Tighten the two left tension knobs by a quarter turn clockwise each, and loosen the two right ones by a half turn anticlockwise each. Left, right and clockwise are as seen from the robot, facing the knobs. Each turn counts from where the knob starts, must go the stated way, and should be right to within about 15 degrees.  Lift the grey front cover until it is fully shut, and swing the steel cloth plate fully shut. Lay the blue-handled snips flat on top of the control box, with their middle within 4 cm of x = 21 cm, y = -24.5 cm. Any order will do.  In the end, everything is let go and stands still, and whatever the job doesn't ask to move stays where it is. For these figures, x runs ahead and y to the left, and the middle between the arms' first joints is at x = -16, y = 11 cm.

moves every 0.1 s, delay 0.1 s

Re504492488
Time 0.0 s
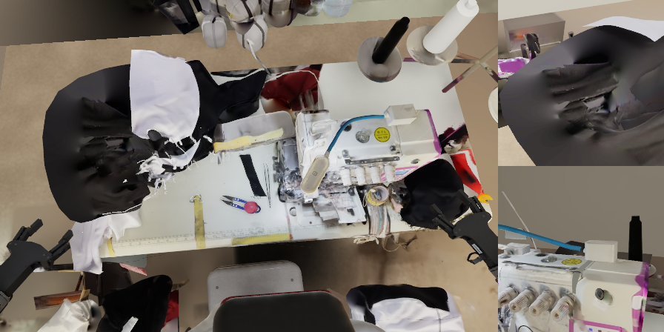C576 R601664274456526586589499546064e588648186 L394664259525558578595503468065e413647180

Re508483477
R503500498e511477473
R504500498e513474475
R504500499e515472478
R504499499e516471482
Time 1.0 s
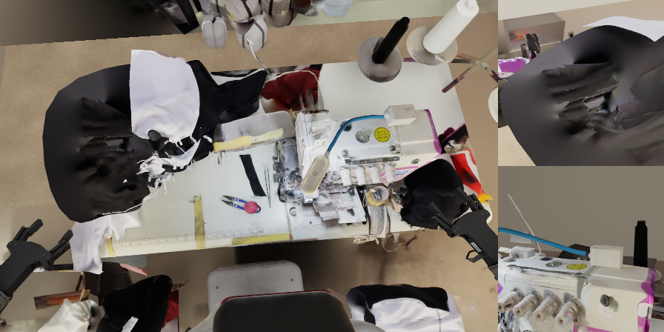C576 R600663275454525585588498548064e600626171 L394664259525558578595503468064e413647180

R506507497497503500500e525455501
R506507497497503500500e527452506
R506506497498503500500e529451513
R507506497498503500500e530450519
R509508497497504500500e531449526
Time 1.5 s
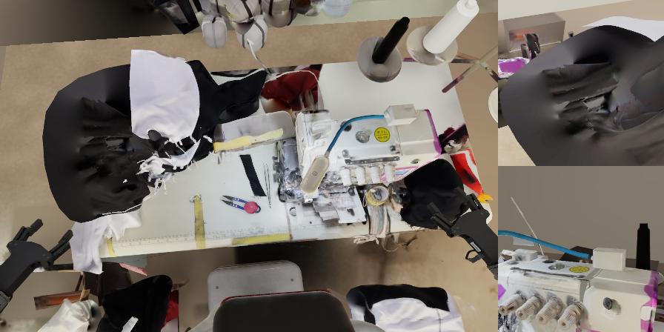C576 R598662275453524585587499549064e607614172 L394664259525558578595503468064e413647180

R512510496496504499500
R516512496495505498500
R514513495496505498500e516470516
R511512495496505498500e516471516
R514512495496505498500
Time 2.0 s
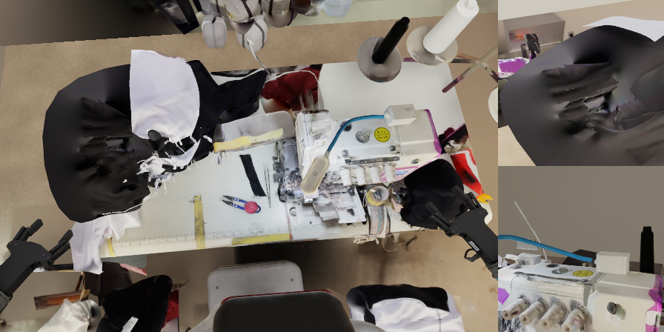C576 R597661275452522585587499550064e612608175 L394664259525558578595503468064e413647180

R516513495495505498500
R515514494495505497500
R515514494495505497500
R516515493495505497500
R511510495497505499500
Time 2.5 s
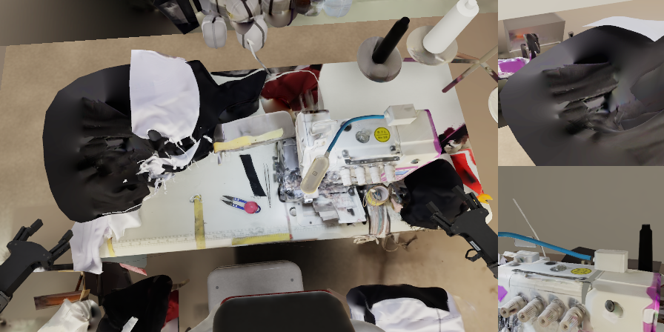C576 R599662275453524585587499549064e614604177 L394664259525558578595503468064e413647180

R507506497498504500500
R504504498
R503502499
hold
hold
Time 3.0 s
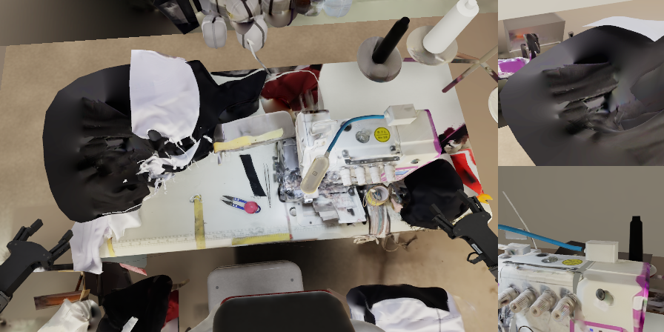C576 R601664274456527586589499546064e614602178 L394664259525558578595503468064e413647180

R497501500500501503478 L504500499499501499460
R493500500499502506478 L508501499499502499460
R487500500498503511485 L520501498497506497460
R484500500498505514500 L529502496495508495465
R477501501497507521500 L540502495494512494477e495493493
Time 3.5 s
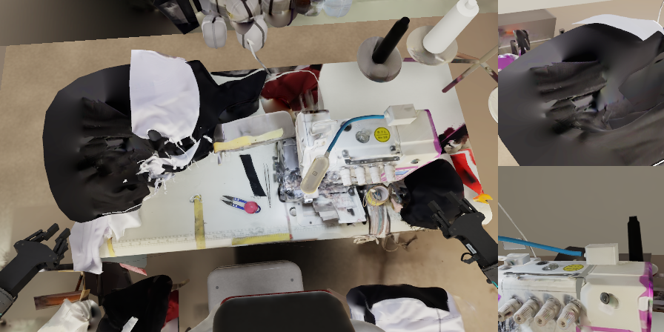C576 R598664274456523587590510543043e613604176 L399664258531559574593498463015e413646180

R471501501497509526500 L547503494493514493492e494492491
R463501501496511532500 L556504491490515491500
R458501501495512537500 L563504490489517490500
R455501501495514540500 L569504492489519491500
R455500502494515542500 L569504494489518491500e493499509
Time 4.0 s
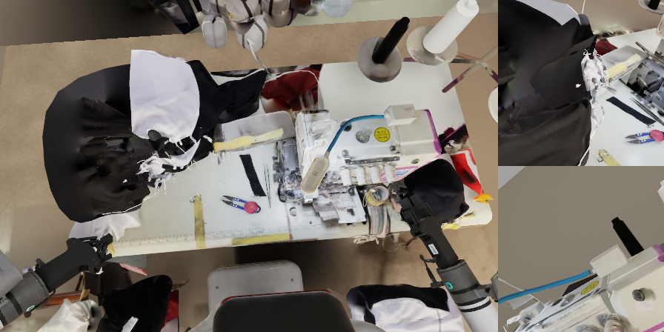C576 R580665274464509593577559525043e606613170 L427667254557563553579476443000e410645181

R455500502494514542500 L568504499490515493500e494500510
R458500502495514540500 L562504502490510495500
R463500502496512534500 L555504508492506499500
R468500502496511530500 L549504513494503501500
R477500502497509523500 L541503515495501503500
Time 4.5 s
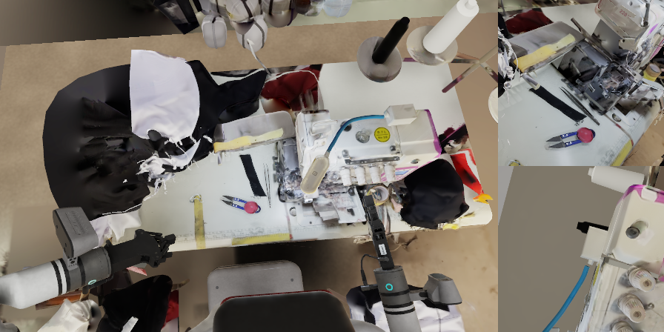C576 R558666274483500599525597505043e589626163 L458669254570565528565458437000e409647190

R482500502498507518500 L535503514496499503500
R488499502499505513500 L524502511498500503500
R491499501499503509500 L516500507
R497499501499502505500 L507500504
L503500501
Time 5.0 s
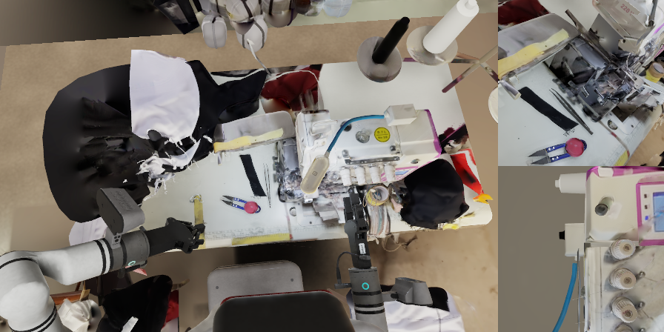C576 R550666275492500600501600500043e579631160 L471671259568569525567457439000e411650202

hold
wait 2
R499500505 L505500502499499500500
R498500509 L509501504498499501500
R499500517 L521502508497499502500
R499499523 L530503511495499503500
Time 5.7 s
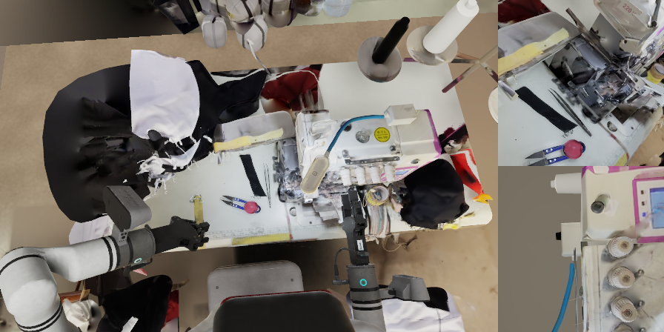C576 R550666277492501600499600499043e578632161 L474671260566571524568456442000e413650206

R498498521 L536502516495499504500
R498498515 L537503519495498504500
R500500508501500499467 L532504528497496505500
R501499503501500499467 L526505536498493506500
R501499501500500506478 L517505550500488508500e516485542
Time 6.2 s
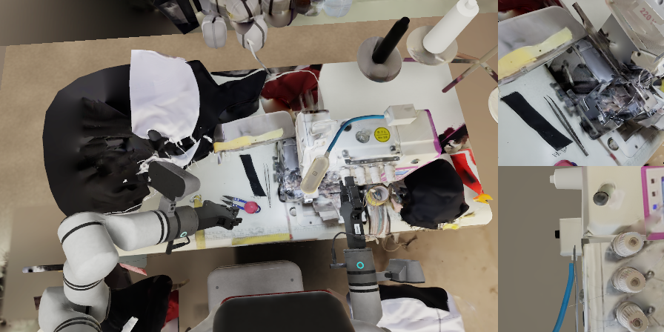C576 R549666285492500600500600500026e577636164 L490674271559578521576456452000e422649226

R501500500499500513491 L511505560501485509500e515480542
R501500500498500527491 L502506569503484510500
R501500500497500538491 L498506571503483510500
R501500500496500544490 L497506571503484509500
R501500500496500546490 L498505570503486508500
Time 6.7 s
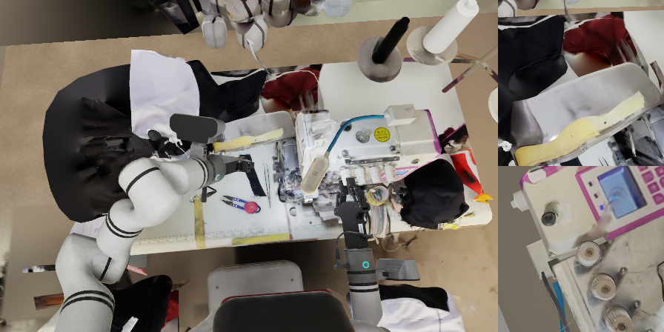C576 R549666285492500600455589497020e581637167 L492678303538585536592470476000e432640244

R501500500496500546490 L497505569503487507500
R501500500497500546490 L497504568503489505500
R500500500497500543490 L497506557502492504500e521469522
R500500501497500541490 L496508548502493503500
R500500500498499530490 L498512534502496502500
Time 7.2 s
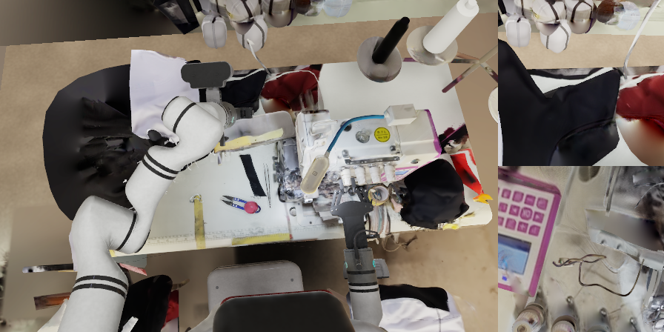C576 R549666285493500600405531493020e589638173 L490683332521587544598480494000e443628256

R500500500499499519490 L500515523501497502500
R500500500499500508490 L502522510
L504525503
L502523498
L500517498
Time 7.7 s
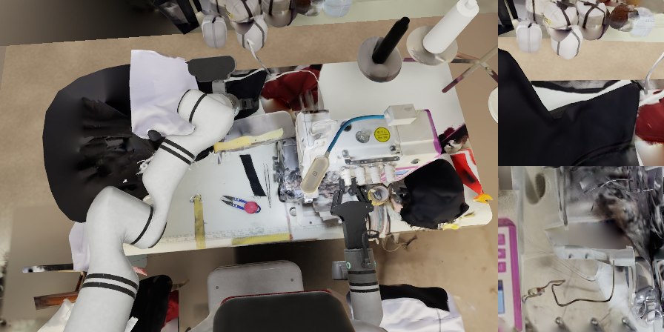C576 R549666285492500600400500492020e592639176 L489693343516587546598482498000e450623259

L500508500
L500503499
hold
hold
L499502499
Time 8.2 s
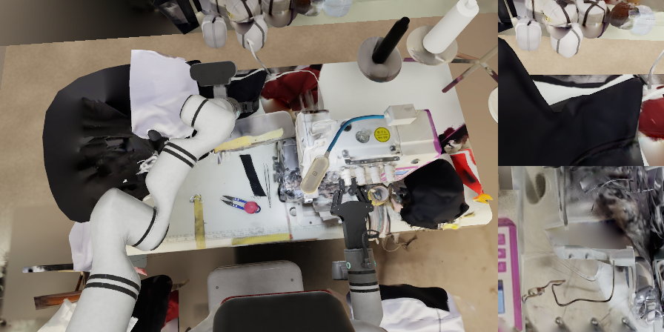C576 R549666285492500600400500492020e592639176 L490696343517587547598482498000e451624258

L499501500
hold
R500500500500500500514 L501499498
R500500500500500500507 L501499496
R501499495 L499502490
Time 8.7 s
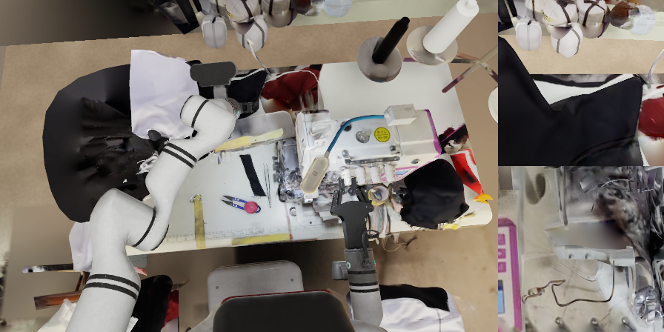C576 R549666285493500600400500493024e592638175 L490696342517587547598482498000e450625257

R501499489 L499502485499499499500
R502499488501500496500 L499503479498500498500
R503500490501500492500 L498503476497500499500
R506500494502500475509 L497504474496499498500e482510493
R509500497503500461509 L498503473496499498500e481509493
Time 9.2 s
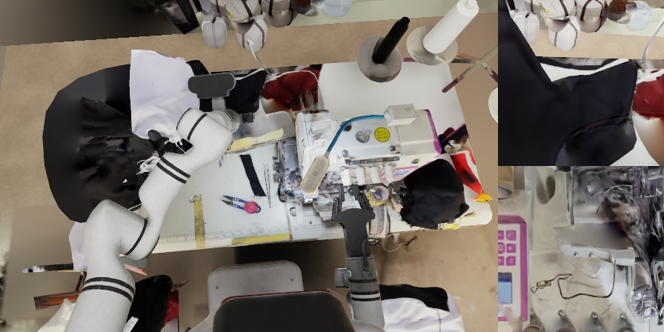C576 R550666280492500600401511492027e592636173 L490696333519587545598480499000e445631254

R511500499504500454506 L498503473496499497500
R510500500504499450500 L499502475496499497500
R510500500504500449500 L502503474496499497500
R510500500504500450500e485494485 L505502474496499497500
R509500502504500452500 L508502474496500497500e490503496
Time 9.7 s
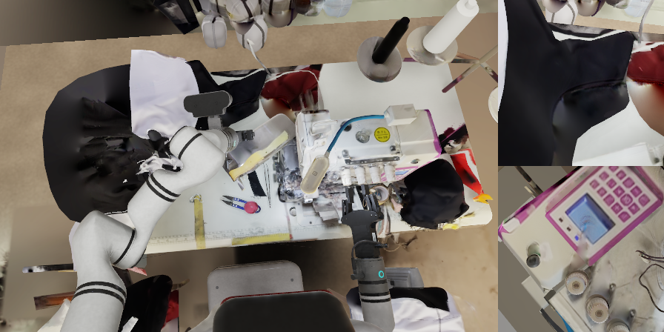C576 R555666280492500600446584496034e588633167 L491696321523589540597475501000e439636250

R509500503504500454500 L509502476496500497500e490501498
R506500505503500470500 L510501478496500497500
R503500507501500484500 L510501479496499497500
R500500511500500493500 L515502478496500497500
R500499513 L517502479496500497500
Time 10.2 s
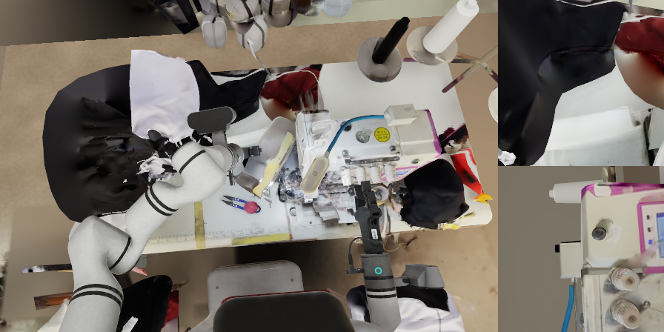C576 R558666283492501600499600499034e583633164 L496696309527590535595470504000e436638248

R500499509501500500475 L517501482496500497500e499497503
R500498504501500500475 L515501484497500497500e497494505
R501499501500500507484 L513499490498500497500
R501500501499500513491 L512499492498500498500
R501500501498500527491 L512499493498500498500
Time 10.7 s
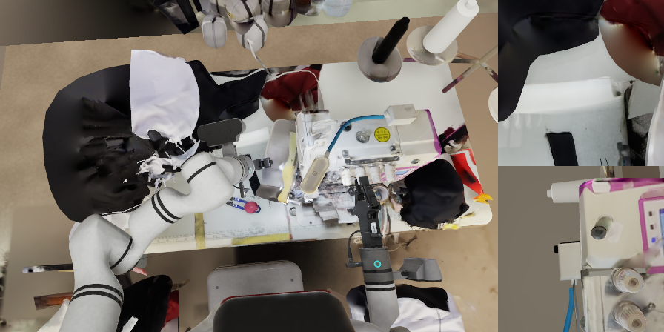C576 R557666285492500600493600499020e583634165 L503697302531590530594466507000e437638248

R501500501497500539491 L512499493498500498500
R501500501497500544490 L509500495e498492507
R501500501496500545490 L507500496e496490508
R501500501496500545490 L504499499
R500500501496500546490 L504499500
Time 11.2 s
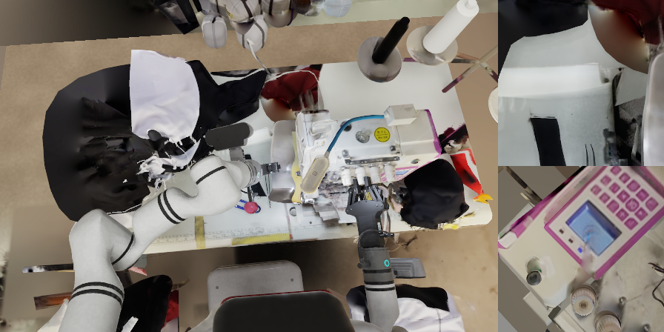C576 R557666285493500600427568495020e590635170 L508697299533590528593464508000e438636250

R500500501497500544490 L505499499
R500500501497499542490 L506500498
R500500501498499530490 L505500498e499492506
R500500501499499518490 L505500498e498491507
R499500501500500508490 L502498501
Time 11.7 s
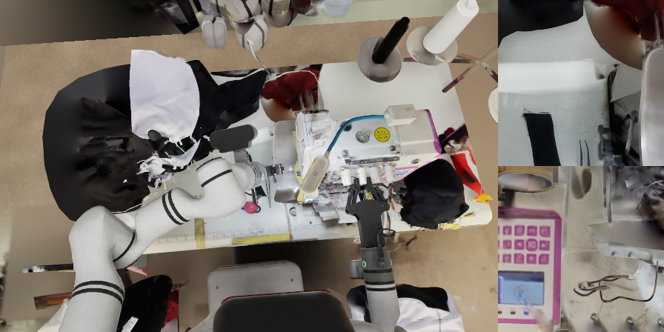C576 R558666285493500600401507493020e596635175 L510697298533590528593464508000e438635251

L502498501
L502499501
L502499501
L502499501
L502499501
L502499500
L502499500
L502499500
L502499500
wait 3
R500500500500499500514 L497496499
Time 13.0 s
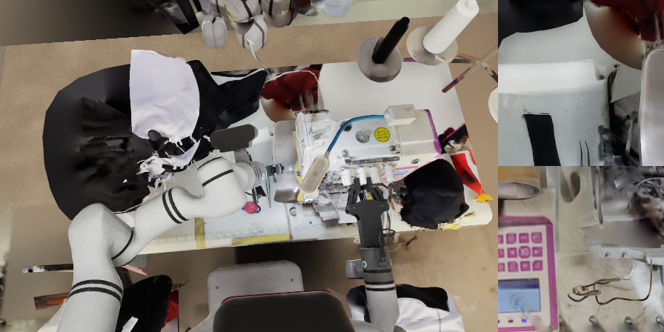C576 R558666285493500600400500493020e597635176 L510697298532590528593464508000e437633252

R500500500500499500507 L493493497
R500500495 L483488493
R501500489 L471486490499500501500
R503500488499500504500 L467482482501506499500
R504499490499500508500 L466480473503511498500
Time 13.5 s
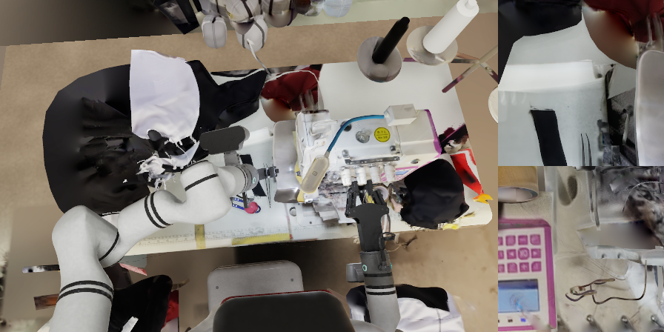C576 R557666283492500600400499492027e598634176 L506690294536589528592461503000e429633250

R506498493498500524509 L464479460506519496500
R508499496497500538509 L464477452509525494500
R510500500497500544506 L459479450510524493500
R511500501497500548500 L456481452511522493500
R511499501496500549500 L446486457511516494500
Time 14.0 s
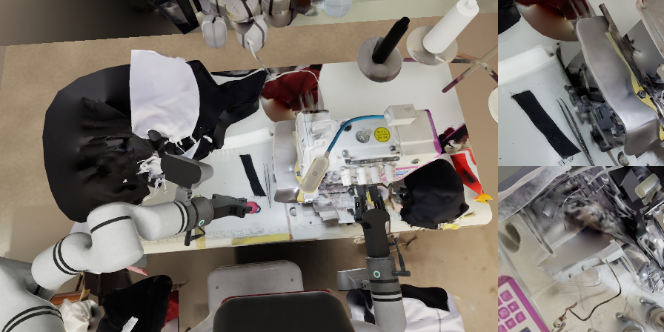C576 R560666281492500600419441494034e602632179 L491676272557579523579455458000e403631229

R511499501496500549500e509494506 L440488461511511494500e464483394
R510498502496500547500e506495503 L431492466510504494500e486481386
R510499502497500543500 L429494468509500493500
R507499506498500529500 L426496472508497494500
R504499508499500514500 L428496473506496495500
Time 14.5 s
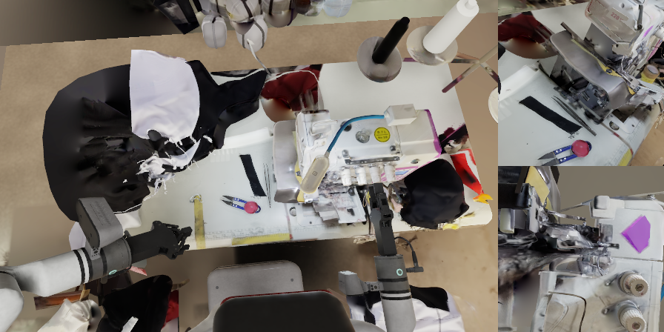C576 R565666281492500600488401499034e606630183 L465669257570566528563461433000e390624185

R501499511500500506500e498502499 L432497478504494498500
R500499513e496503497 L436497483504492500500
R500499508500500500475 L448499487503493502500
R501499503500500500475 L458500489501495502500
R501499501501500491483 L473500492500497501500e502501498
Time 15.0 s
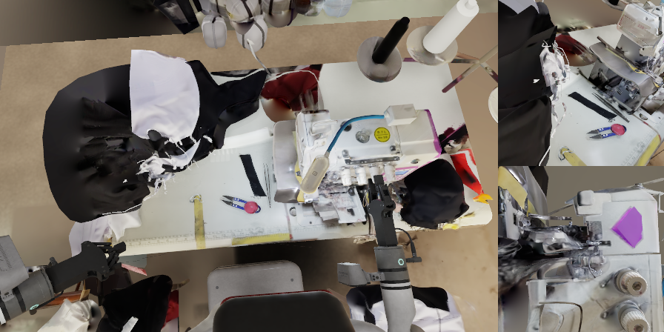C576 R565666286492500600500400500023e606631184 L429667250567560544570469436000e397618166

R501500500501500482491 L483500494e502503499
R501500500503500466491 L494501495
R501500500504500453491 L498501496
R501500500505500448490 L500501496
R501500500505500447490 L500501496
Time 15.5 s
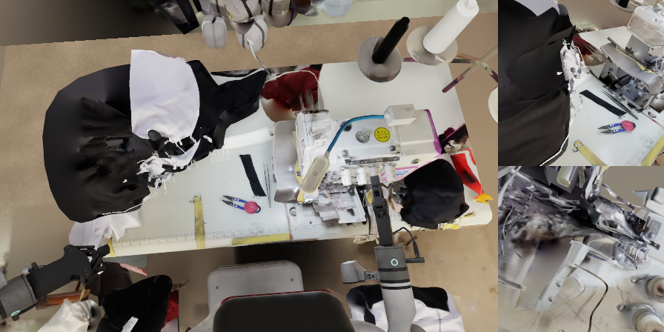C576 R565666286492500600444417496020e604631181 L423666248566560546572470437000e397618166

R501499500505501446490 L500502497
R501499500505501447490 L500501498
R501499500504500447490
R501499500504500447490
R501499500505500447490
